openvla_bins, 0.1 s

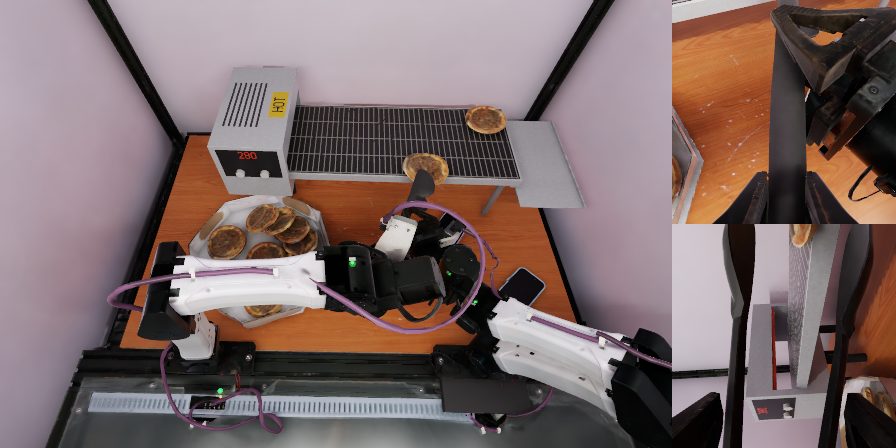R 151 -13 753, -37 -76 54, 0 58 82, 60. L 105 60 664, 30 -24 92, 93 30 -22, 18. Camera 851, -2 -52 -85

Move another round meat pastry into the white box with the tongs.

129 127 130 127 129 127 140 128 128 131 128 127 128 35
